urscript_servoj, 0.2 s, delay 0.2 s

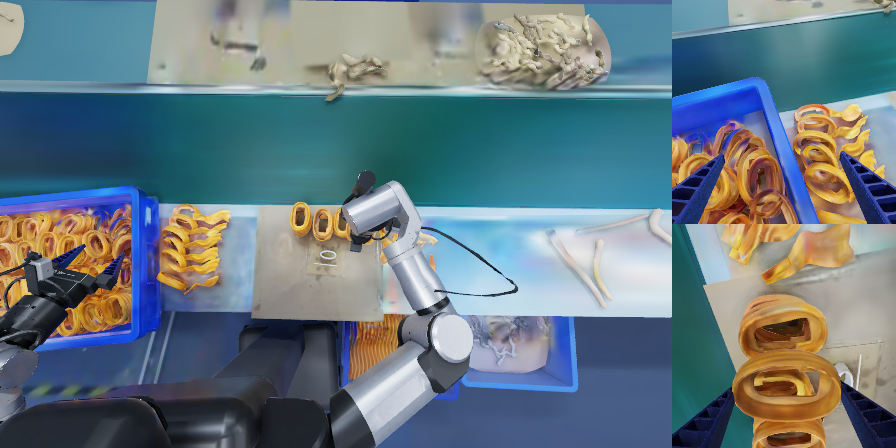R joints -40 -66 30 -90 -74 87 37, 379 -348 115, 0 0 -100, -98 21 0, 89. L joints 25 35 26 -143 56 58 97, 343 311 219, 79 -23 -56, -27 -96 1, 103. Camera 261 -281 970, 15 -1 -99, -6 -100 0
servoj([-0.7012, -1.1530, 0.5236, -1.5753, -1.2838, 1.5101, 0.6421]) # right
rq_move(37) # right
servoj([0.4353, 0.6154, 0.4567, -2.4939, 0.9745, 1.0200, 1.6855]) # left
rq_move(0) # left

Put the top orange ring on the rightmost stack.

servoj([-0.6926, -1.1787, 0.5175, -1.5466, -1.3063, 1.5000, 0.5194]) # right
rq_move(64) # right
